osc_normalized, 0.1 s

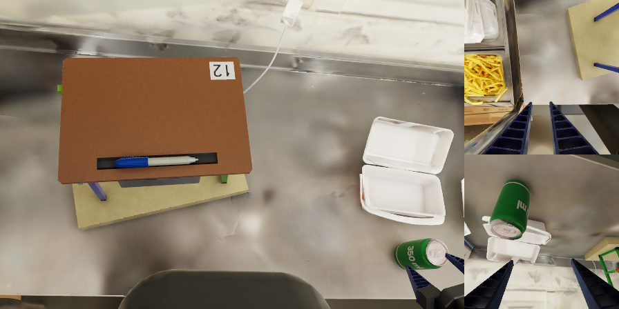R 183 -475 178, 59 11 -80, -25 97 -5, 86. L 299 387 308, 17 1 -99, 0 -100 -1, 27. Camera 142 10 878, 32 -13 -94, 1 -99 14

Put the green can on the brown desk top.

[-0.018, -0.059, -0.032, 0.018, -0.020, -0.051, -0.68, 0.000, 0.000, 0.000, 0.000, 0.000, 0.000, 0.46]
